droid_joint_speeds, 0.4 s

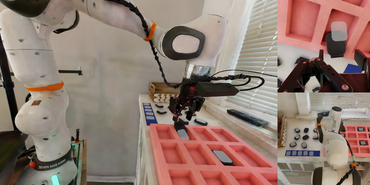R joints 1 -7 -24 -120 6 112 -111, 479 -174 81, 1 13 -99, -100 8 0, 62. Camera 150 -474 286, 39 89 -26, 92 -38 7

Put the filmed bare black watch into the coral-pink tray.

[0.00, 0.05, 0.00, -0.05, 0.03, 0.08, -0.08, 0.30]
